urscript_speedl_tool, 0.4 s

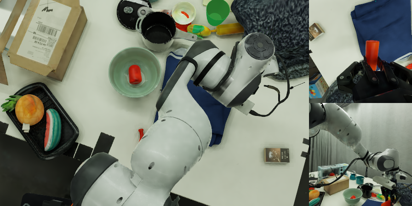R 231 1203 319, -1 100 0, -83 0 56, 35. Camera 1322, 0 98 22, 100 0 0

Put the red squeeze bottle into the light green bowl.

speedl(in_tool([0.034, 0.116, -0.002, 0.01, 0.00, -0.28]), a=5)
rq_move(255)
